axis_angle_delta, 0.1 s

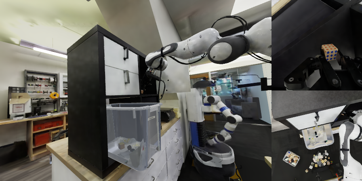R 838 -245 436, 53 4 -85, 47 82 33, 32. Camera 382 513 379, 56 -82 7, -82 -57 -6

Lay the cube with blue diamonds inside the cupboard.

position: 0.4 -0.3 0.3; rotation: -0.02 -0.28 -0.96 2.1; gripper: 0.0
